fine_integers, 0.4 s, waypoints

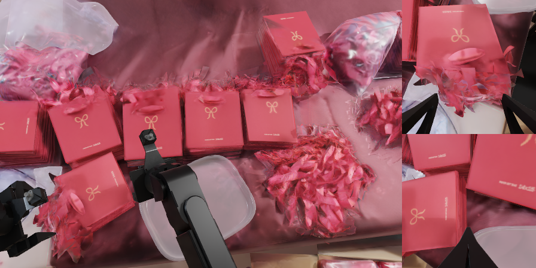R 585 29 98, 36 44 -82, 35 -88 -32, 0. L 510 229 105, 20 -49 -85, -94 -34 -2, 83. Camera 349 -29 831, 42 -11 -90, -8 -99 8
58511,2877,9801,-26382,-3831,-6187,0,50968,22948,10483,22578,-15895,6715,8284

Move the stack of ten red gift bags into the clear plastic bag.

59205,4095,9451,-26465,-4203,-5708,0,51678,22892,10591,22312,-16341,6158,8292
